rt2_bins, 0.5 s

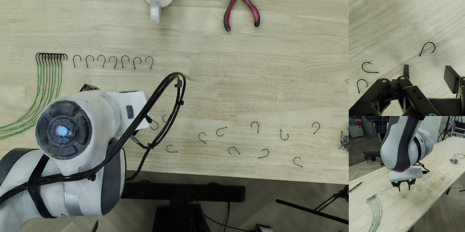R 557 128 34, -4 0 -100, 59 81 -2, 54. Camera 645 -10 751, -15 2 -99, 1 -100 -2

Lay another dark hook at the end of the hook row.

0 117 137 121 128 127 175 99
